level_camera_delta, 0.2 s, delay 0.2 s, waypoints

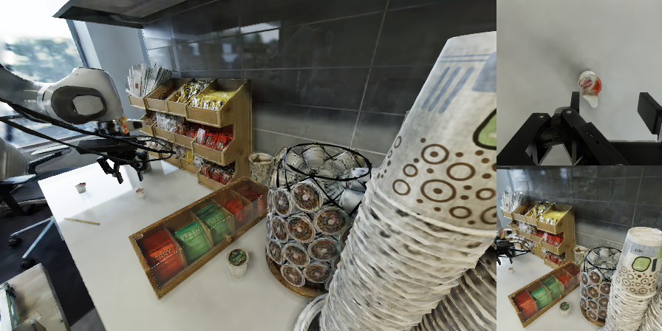R -421 335 541, -2 100 -1, -97 -2 -25, 60. Camera 414, -1 47 88, 100 2 0

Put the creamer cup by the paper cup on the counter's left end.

R506512506502493498499
